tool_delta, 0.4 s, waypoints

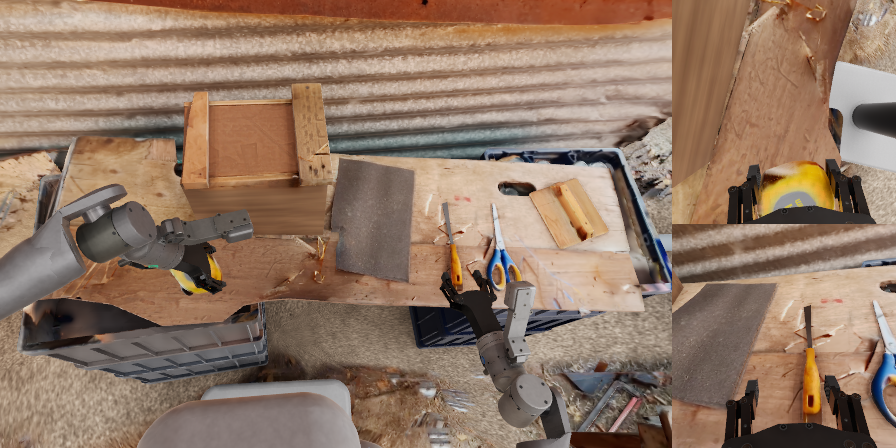R 352 815 253, -15 37 92, 99 9 12, 62. L -129 788 247, 36 93 13, 36 -1 -93, 63. Camera 889, 11 91 40, 99 -12 0

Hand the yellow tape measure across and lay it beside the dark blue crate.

R524460468532514513502 L596522516502545465458
